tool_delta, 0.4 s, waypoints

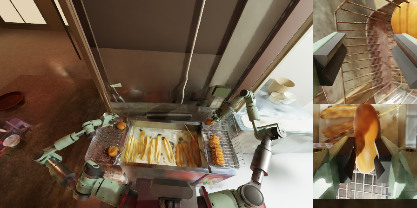R 528 917 618, -42 90 -12, 5 15 99, 18. L -359 992 661, 34 71 62, -34 70 -62, 47. Camera 1357, 2 75 66, 100 -2 0

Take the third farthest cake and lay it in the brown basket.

R787542600492531499494 L500500500499500499501
